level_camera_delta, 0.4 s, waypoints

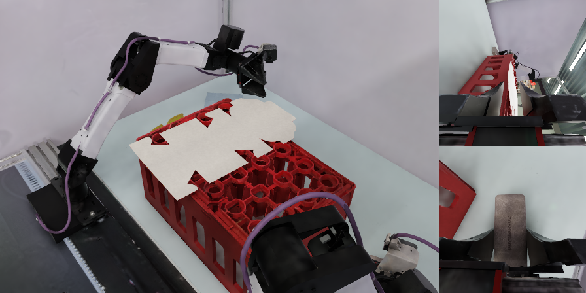R 341 793 452, 37 55 75, 89 1 -45, 67. L 122 586 938, 73 4 -68, -6 -99 -11, 39. Camera 817, 0 65 76, 100 -1 0

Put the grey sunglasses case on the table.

R501499500500500500459 L500500500500500500501
